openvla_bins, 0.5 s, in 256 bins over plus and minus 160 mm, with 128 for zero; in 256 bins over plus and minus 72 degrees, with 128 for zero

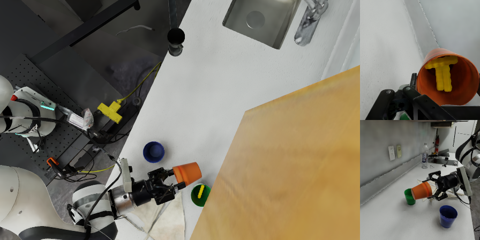R 2 189 809, 93 -33 16, 28 37 -88, 79. Camera 966, 0 -7 -100

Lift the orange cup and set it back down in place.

128 128 125 169 113 137 112
